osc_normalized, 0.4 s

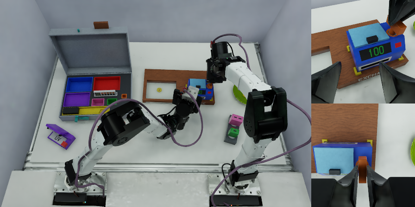R 435 -240 127, 52 -1 -85, -2 -100 0, 14. L 374 -144 93, 93 -36 -9, -36 -93 0, 66. Camera -166 6 976, 49 0 -87, 1 -100 0

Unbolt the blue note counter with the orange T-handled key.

[-0.003, 0.014, 0.010, -0.004, -0.007, 0.339, 0.99, 0.000, 0.000, 0.000, 0.000, 0.000, 0.000, -0.51]
